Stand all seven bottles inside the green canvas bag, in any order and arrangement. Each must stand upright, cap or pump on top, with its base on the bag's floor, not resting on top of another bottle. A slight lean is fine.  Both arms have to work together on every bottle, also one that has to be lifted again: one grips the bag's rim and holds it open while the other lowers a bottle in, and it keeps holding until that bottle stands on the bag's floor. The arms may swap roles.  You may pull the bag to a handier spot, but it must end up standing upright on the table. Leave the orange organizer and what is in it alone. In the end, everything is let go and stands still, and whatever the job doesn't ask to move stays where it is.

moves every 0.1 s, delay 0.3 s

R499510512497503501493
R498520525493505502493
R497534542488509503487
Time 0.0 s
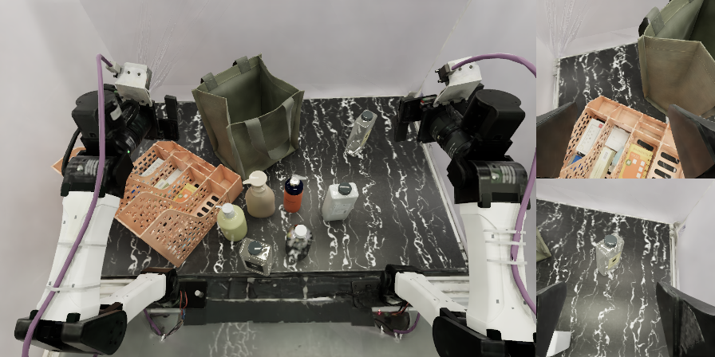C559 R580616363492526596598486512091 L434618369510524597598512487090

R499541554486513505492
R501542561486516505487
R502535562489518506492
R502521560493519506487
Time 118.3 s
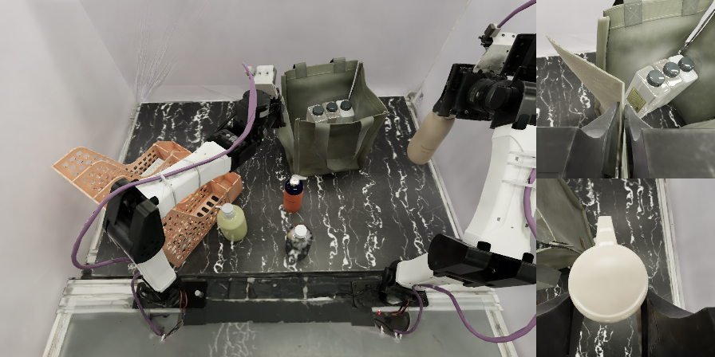C559 R601621368508560579599504488046 L507640395535518592592477470003

R511476548540498490490
R511476549540499489490
R510477548539500489490
R509476547539500490490
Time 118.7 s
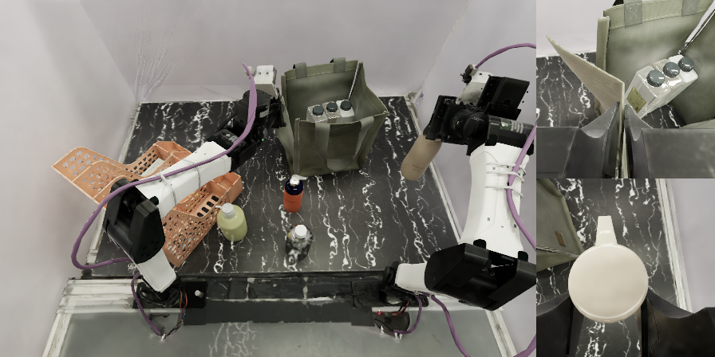C559 R606644372510562578599504484046 L507640395535518592592477470003

R507474545539500490490
R505473545539499491490
R503466544538498492490
R502466541534498493490
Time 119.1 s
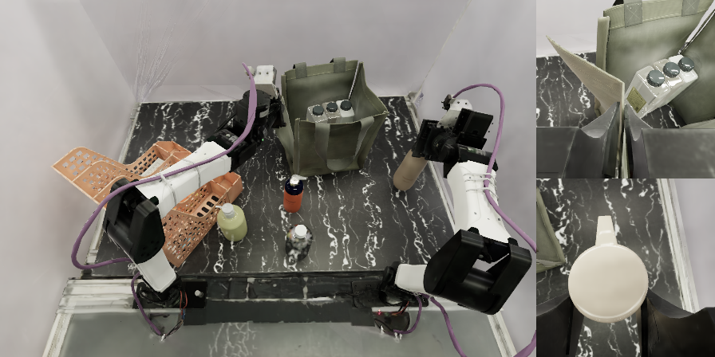C559 R609667375513560579598502482046 L507640395535518592592477470003

R499471533527497495490
R497476528521497497490
R496476523517497498490
R495476519514497499490
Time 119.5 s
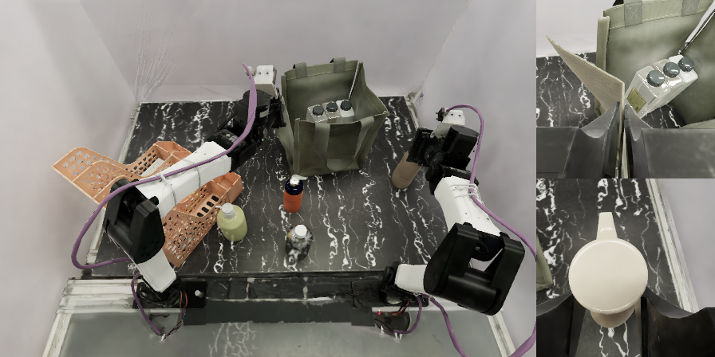C559 R611672380517545587598500481046 L507640395535518592592477470003

R493476517513497499490
R493476516512497500490
R493476516511497500490
R493476515511497500490
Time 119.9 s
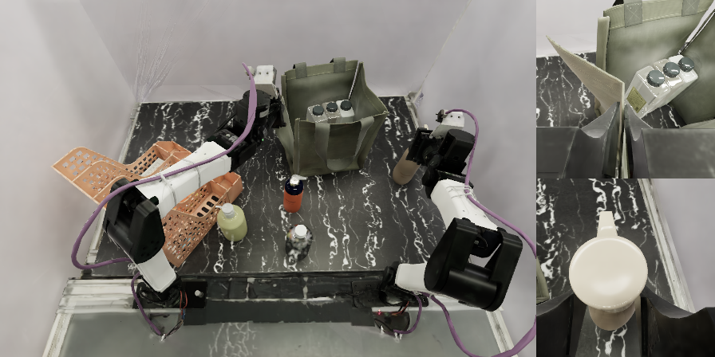C559 R612672382519539590598499480046 L507640395535518592592477470003

R493476515511497500490
R494476513510497500490
R495477512510497500490
R496477510509497499490
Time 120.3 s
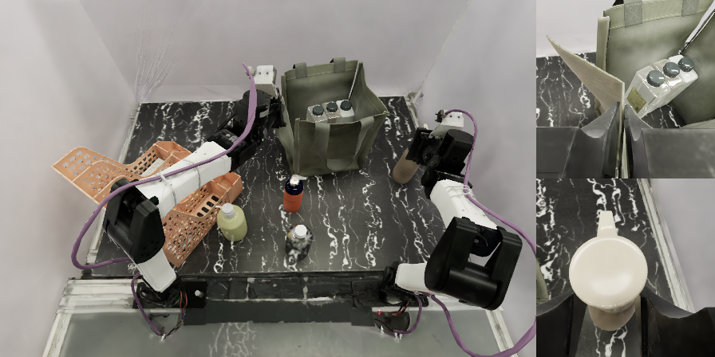C559 R612672383519538591598499480046 L507640395535518592592477470003

R497477509509497499490
R499478508508498498490
R501478507508498497490
R504479506507500496490
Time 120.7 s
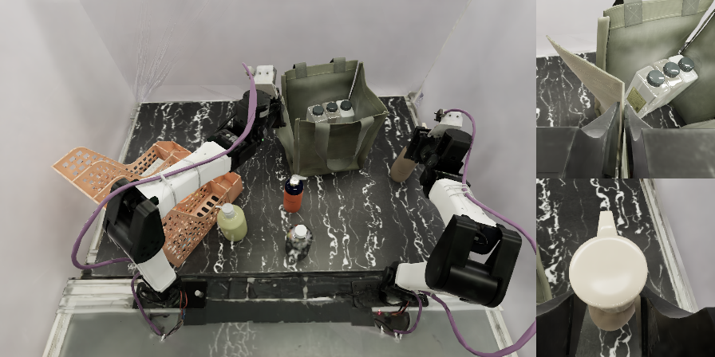C559 R611672384518537591598501481046 L507640395535518592592477470003

R505480505507500496490
R505483504505501497490
R504486502504501497490
R503489502503501498490
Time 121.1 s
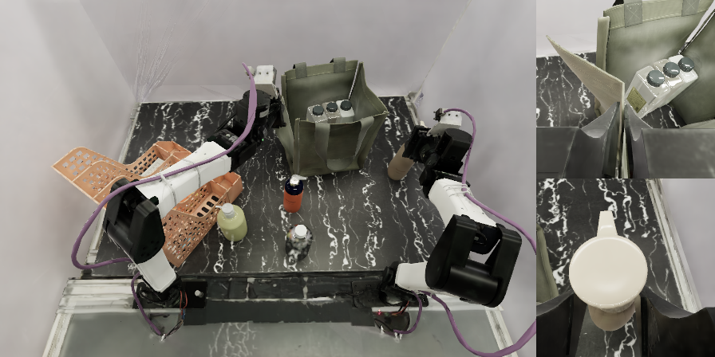C559 R609671385515534593599503483046 L507640395535518592592477470003

R503490501
R503491500
R502493500
R501495499
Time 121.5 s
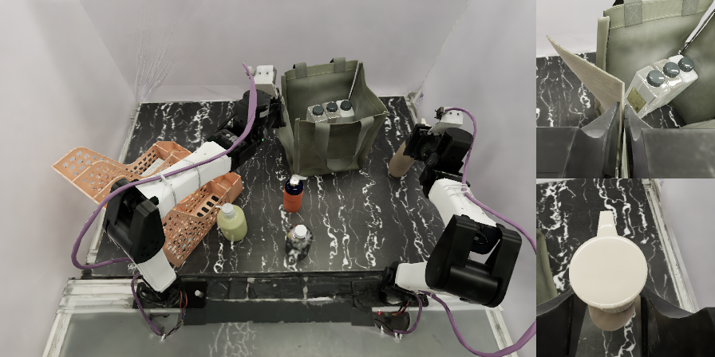C559 R610669386515532594599502483046 L507640395535518592592477470003

R501497499
hold
hold
hold
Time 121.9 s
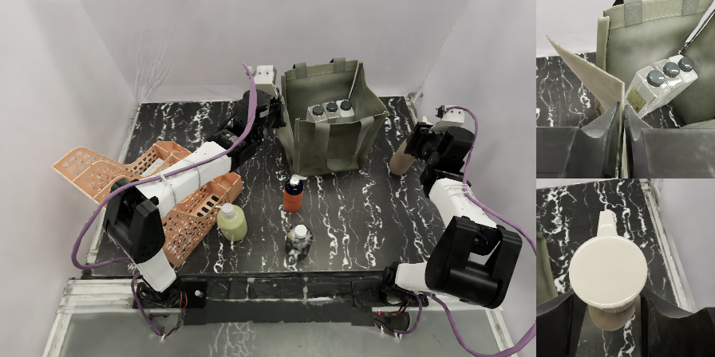C559 R610667386515530594599502483046 L507640395535518592592477470003

hold
R501508500
R501516500
R500520500
R500525499
R499533498496500501490
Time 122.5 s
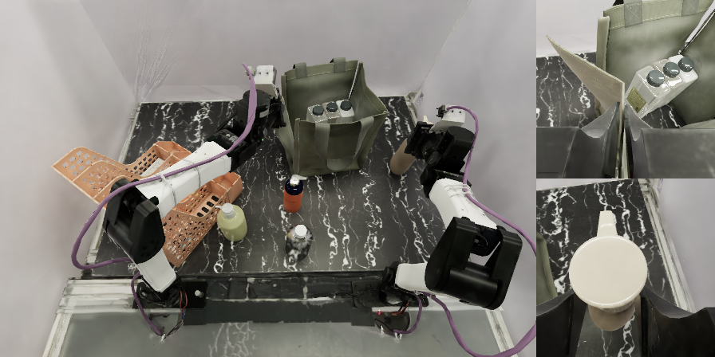C559 R610667386516529594599501483046 L507640395535518592592477470003

R499540496494500502490
R499538496493500502490
R499534495494500502490
R499529495494500502525
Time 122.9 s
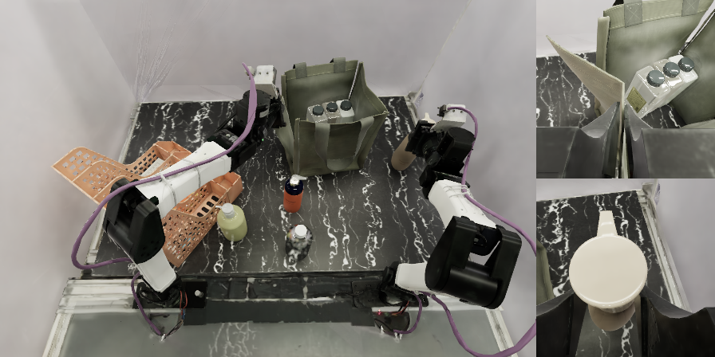C559 R610665387516524596599500483046 L507640395535518592592477470003

R499527495495500501525
R498527495494500502524
R497537492490500503500
R496546489486500505500
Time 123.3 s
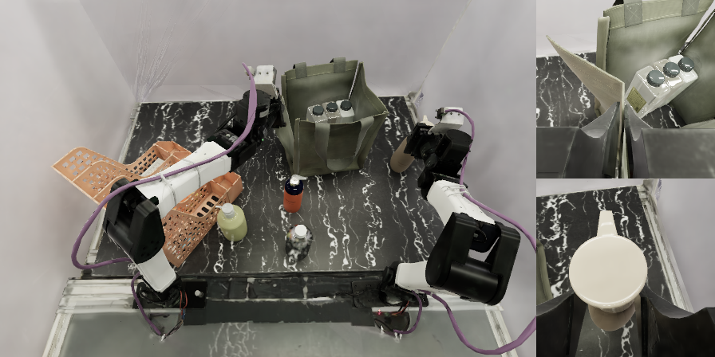C559 R611666388516523596599500483057 L507640395535518592592477470003

R497546489485500505500
R498538491487500505500
R498514492489500504500
R497492492491500503500
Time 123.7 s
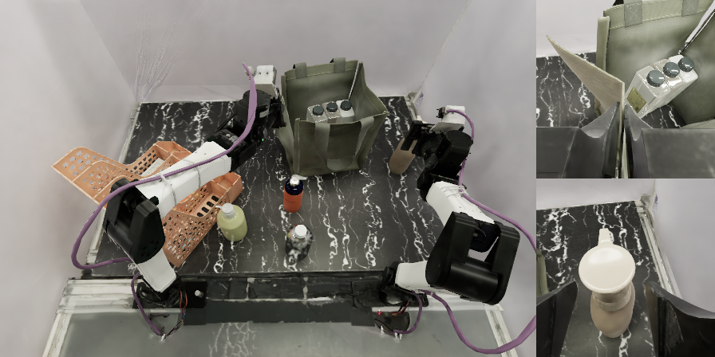C559 R611666388516520597599499483070 L507640395535518592592477470003

R497474492493500502500
R499453494496500501500
R498440490496500500500
R497438484493500501500
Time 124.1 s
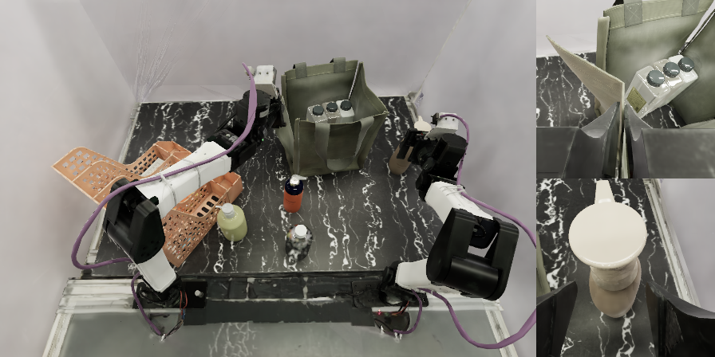C559 R610674386515533593599501483070 L507640395535518592592477470003

R487441474488496502500
R478444465484492503500
R463462462483485502495
R451478461483479502495
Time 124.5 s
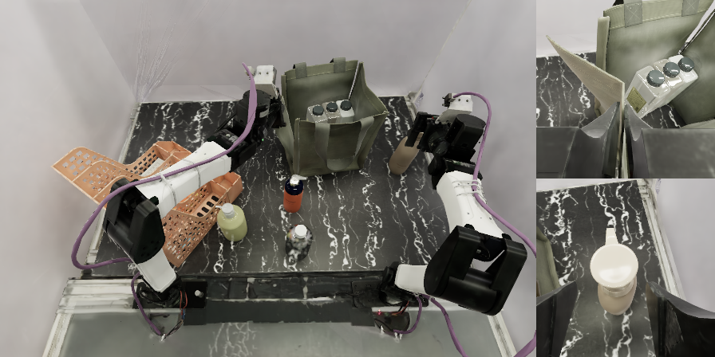C559 R610657385515534593599500484070 L507640395535518592592477470003

R441497464485474502491
R437503468487471502494
R437500472491470501490
R439495475494469501494
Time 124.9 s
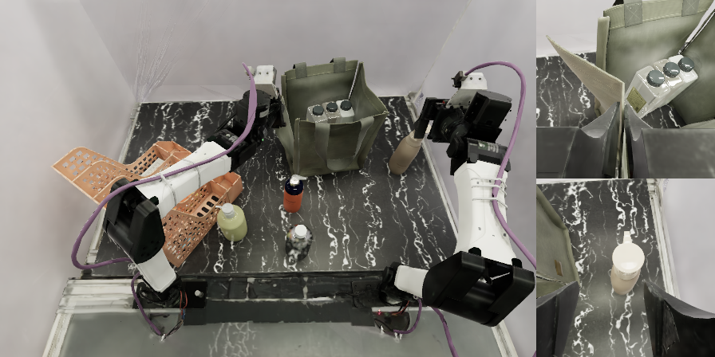C559 R603643378506545589600498494065 L507640395535518592592477470003

R439491477497469500500
R440491478498469500500
R440492478499470500500
R441492478499470500500
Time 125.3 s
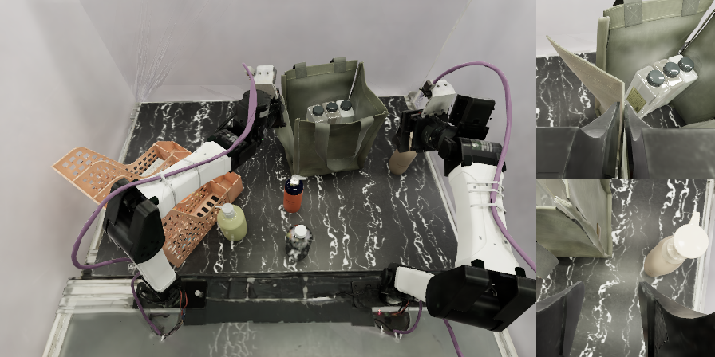C559 R586647371483555582598499521055 L507640395535518592592477470003

R442492478500470500500
R443492478500470501500
R444493479500470501500
R444495480499470501500
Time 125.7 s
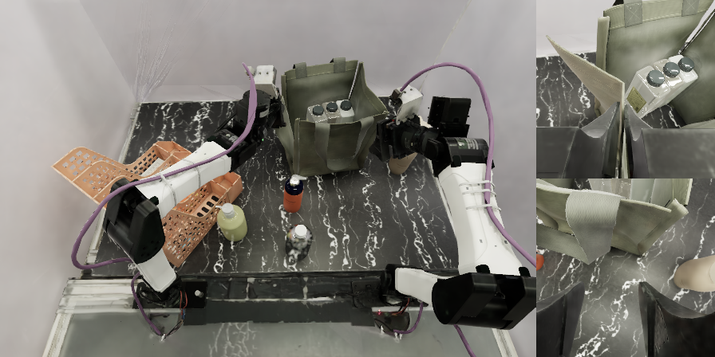C559 R569649366462559571588499548055 L507640395535518592592477470003

R444497481499470500500
R444499481498471500500
R445498480499471500500
R446497480499471501500
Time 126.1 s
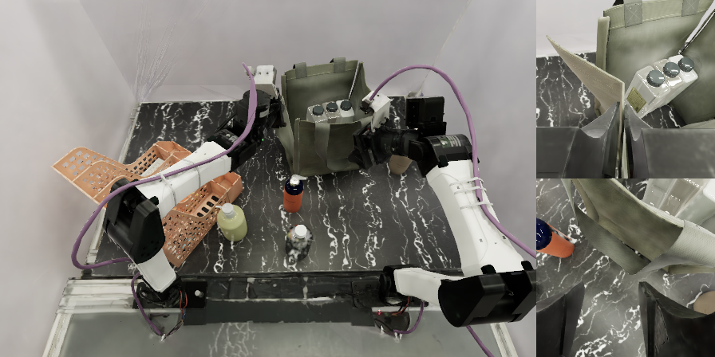C559 R552650362444560557571499571055 L507640395535518592592477470003

R447497480499471501500
R447497480499471501500
R451497481499473501500
R455496482499475501500
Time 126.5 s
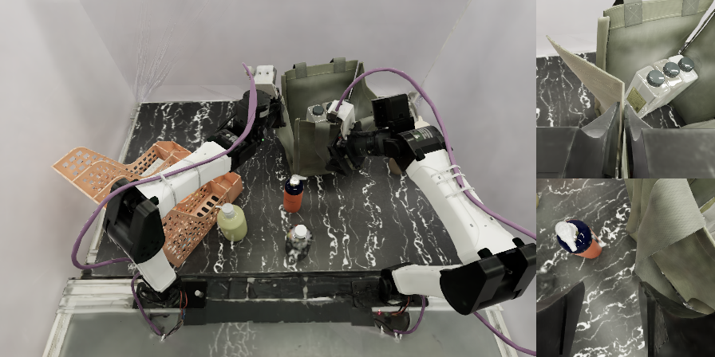C559 R536653357433563538548499587055 L507640395535518592592477470003

R466494484499480501500
R474493486498484502500
R485491487498489502500
R492490489498493503500
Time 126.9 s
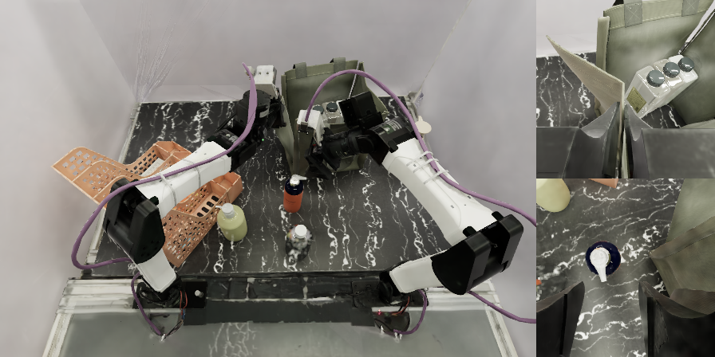C559 R521655354427565520525498597055 L507640395535518592592477470003

R495490490498495503500
R496489491498496503500
R496489491498496503500
R496489491498496503500
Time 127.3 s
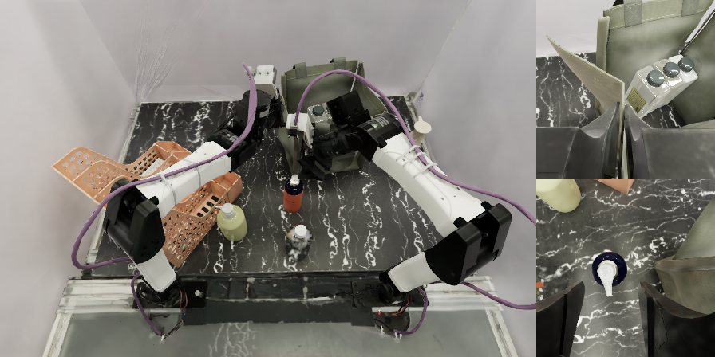C559 R517656353426566514517498599055 L507640395535518592592477470003

R496491492498497503500
R497495494498498502500
R498499496
R499499498
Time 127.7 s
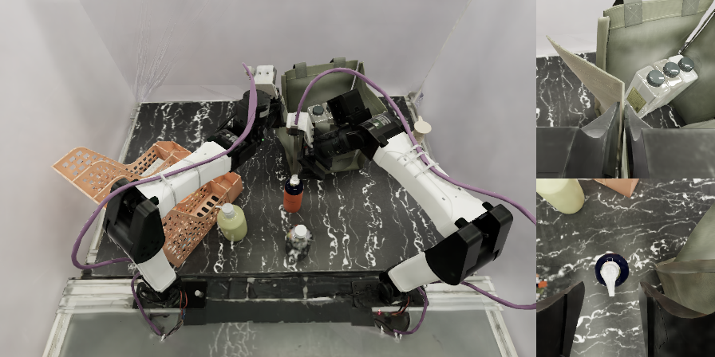C559 R517654352425565512515498599055 L507640395535518592592477470003

hold
hold
hold
hold
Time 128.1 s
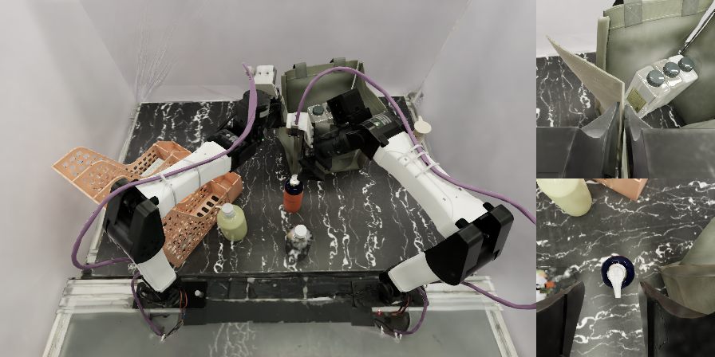C559 R516654350424564510513500599055 L507640395535518592592477470003

R495510503500507500500
R490522505500514500500
R489534506500516500500
R494540509501516500500
R498533514504514501500
R500527516505511501500
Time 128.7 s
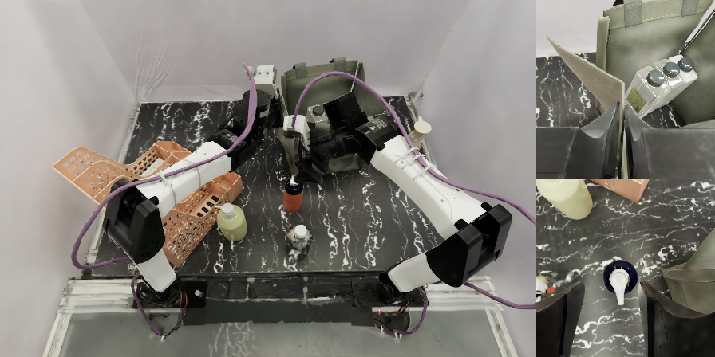C559 R514657349424564511516502599055 L507640395535518592592477470003

R500518514506508502500
R501512512506506502500
R501508509505505501500
R502504507504504500500
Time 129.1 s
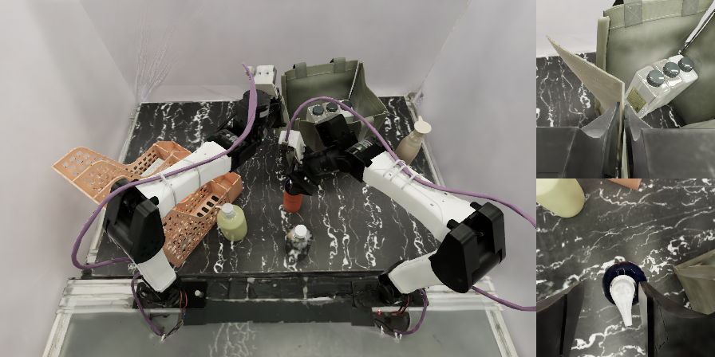C559 R512669349426566516524504597055 L507640395535518592592477470003

R503501506503504500500
R504502504503504500500
R504502504503504500500
R504502504502504500500
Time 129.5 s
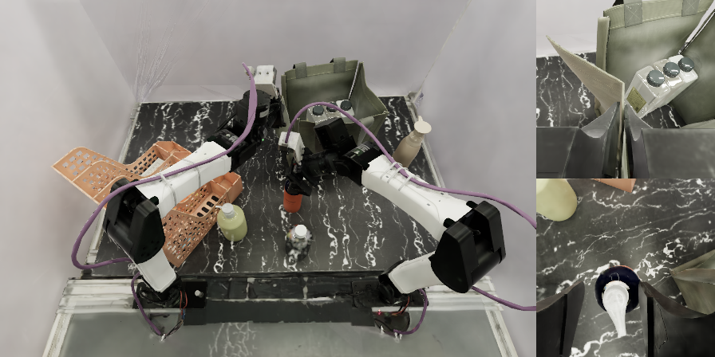C559 R512671351426564518526502597055 L507640395535518592592477470003

R504502503502503499500
R503501503
R502502502501501499460
R501501500500501500460
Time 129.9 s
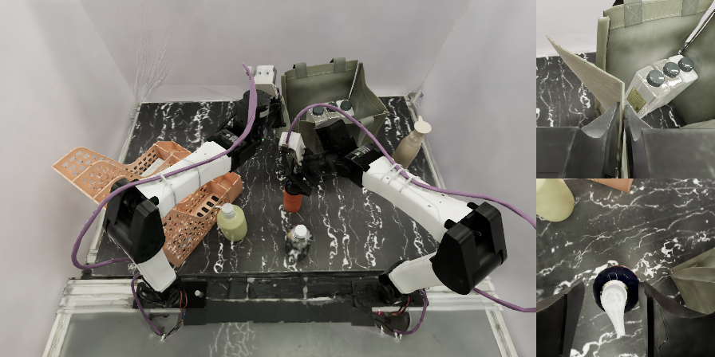C559 R512671351426564520527501596055 L507640395535518592592477470003

R501501500500500500460
R500501500500500500474
R500501500499500500474
R500500499499499500474
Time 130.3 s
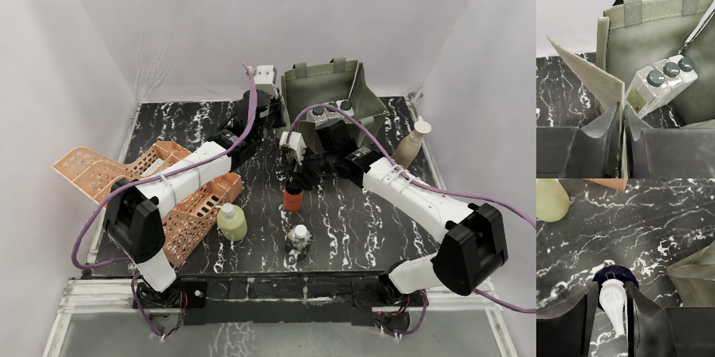C559 R513671352426564522529500596027 L507640395535518592592477470003

R497481502502499502490
R493463504505498505490
R497444502505500505490
R501427502506503507490
R508411500507508509490
R515405495507511510490
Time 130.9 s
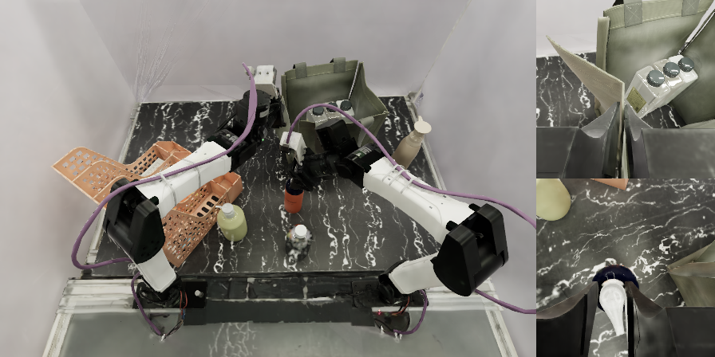C559 R513670351427565522529501596027 L507640395535518592592477470003

R524403491506515510490
R528405490505518510490
R530409490505520510490
R532412491505521510490
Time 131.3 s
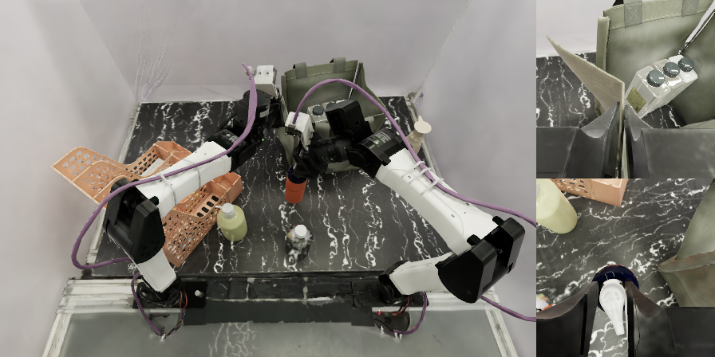C559 R515651351426561529535499594027 L507640395535518592592477470003

R533414492506523510490
R535414494507524510490
R536415498508525511490
R536419502509526511490 L499502499
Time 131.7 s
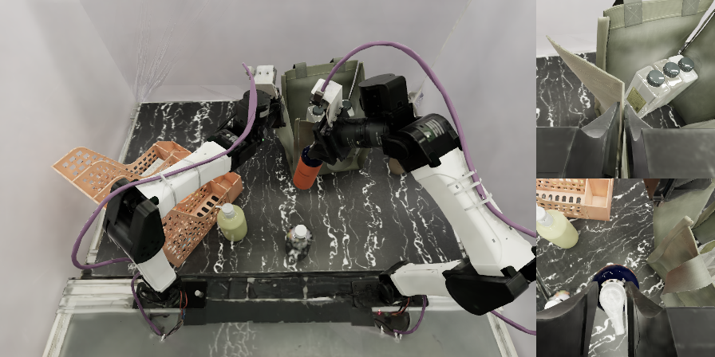C559 R523626348428554544552499585027 L507640395535518592592477470003

R534432514509527511490
R532444521508527510490
R529457530509526509490
R528462537512526509490
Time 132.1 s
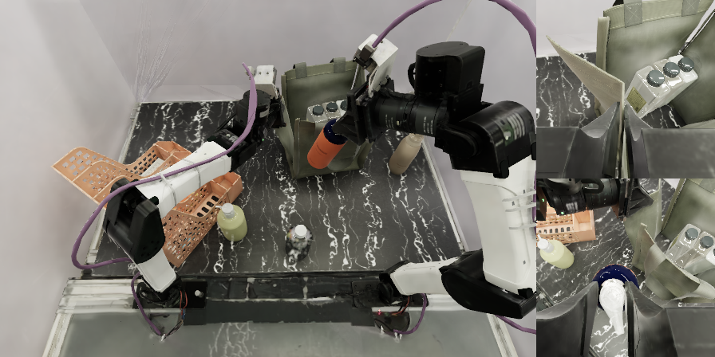C559 R534601346436543564570499571027 L507640395535518592592477470003

R523468535513522508490
R518467533514518507490
R510467528515512507490
R504469522514508506490
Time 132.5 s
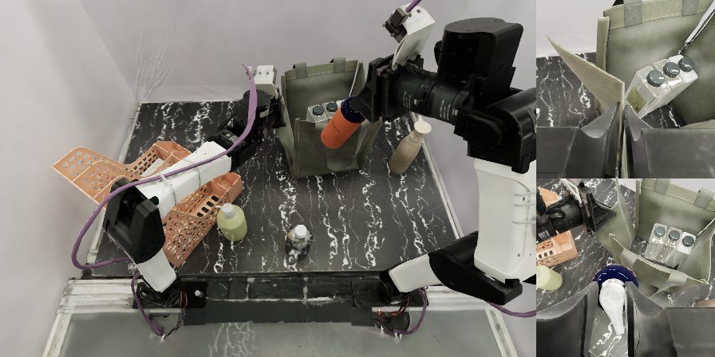C559 R542594352451540578585501553027 L507640395535518592592477470003

R501470517513505506490
R500470514513503505490
R499471513513502505490
R499471513513502505490
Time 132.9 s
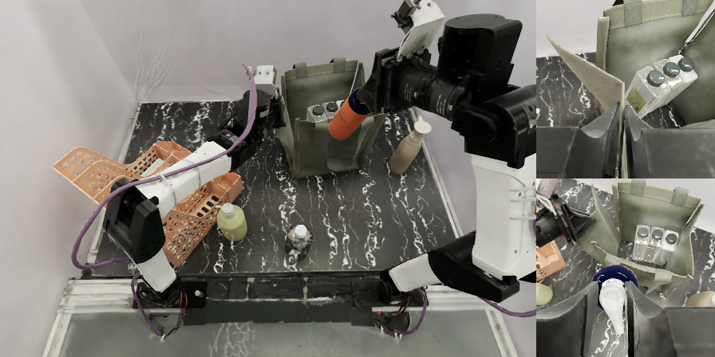C559 R545593357460538583590501543027 L507640395535518592592477470003

R499472512512502505490
R499475510511501504490
R499479507509501504490
R499482504507500503490
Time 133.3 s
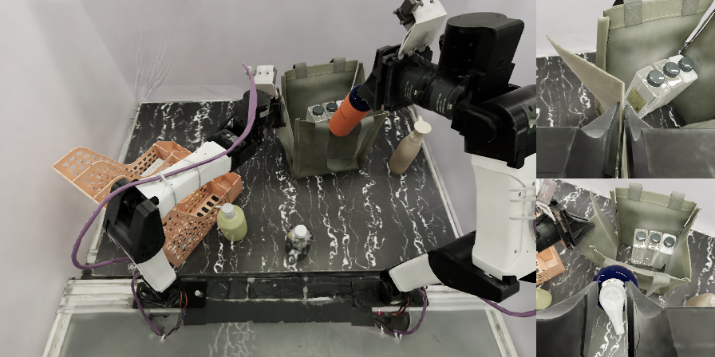C559 R546591358460535585591501542027 L507640395535518592592477470003

R499486502505500502490
R500491500503500501490
R500497499
R500502499
